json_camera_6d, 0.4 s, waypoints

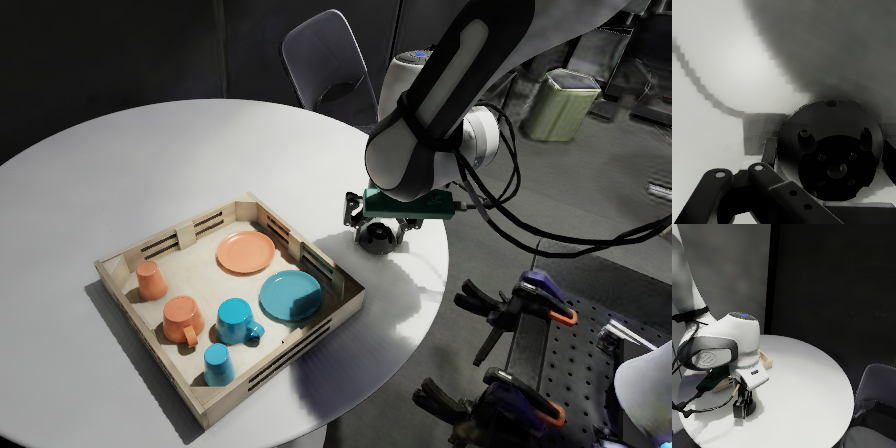R 78 29 766, -10 71 69, -99 -5 -9, 73. Camera 542, 10 -73 -68
{"arm": {"position": [0.078, 0.029, 0.766], "rotation": [0.030, 0.697, -0.716, -0.994, -0.053, -0.093], "gripper": 0.073}}

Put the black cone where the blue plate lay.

{"arm": {"position": [0.053, -0.100, 0.862], "rotation": [0.043, 0.687, -0.725, -0.995, -0.039, -0.096], "gripper": 0.034}}
